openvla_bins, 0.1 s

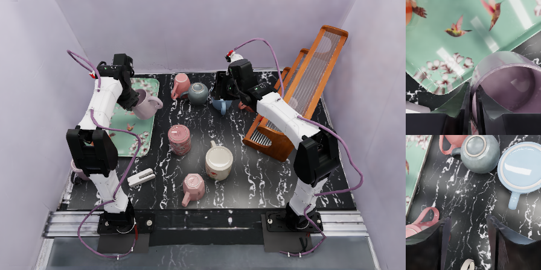R 61 -165 949, -43 -32 84, 90 -10 42, 46. L -286 -110 968, -29 18 94, 60 -73 32, 7. Camera 953, -1 -50 -86

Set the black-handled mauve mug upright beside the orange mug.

130 128 132 129 135 129 130 125 126 134 126 122 129 0
